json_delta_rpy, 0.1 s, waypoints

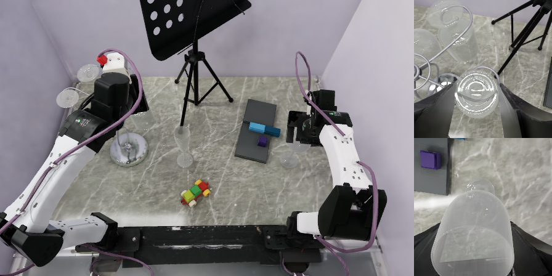R 290 -338 176, 47 -6 -88, -12 -99 0, 75. L 328 198 360, 91 1 -41, 7 -99 13, 55. Camera -180 5 966, 52 -3 -85, -2 -100 2

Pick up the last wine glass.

{"right": {"position": {"x": 0.2, "y": -0.3, "z": -0.4}, "rotation": {"roll": 0.5, "pitch": -0.2, "yaw": 0.2}, "grip": 0.62}, "left": {"position": {"x": -0.6, "y": -8.9, "z": -2.8}, "rotation": {"roll": -0.2, "pitch": -0.3, "yaw": -0.3}, "grip": 0.43}}
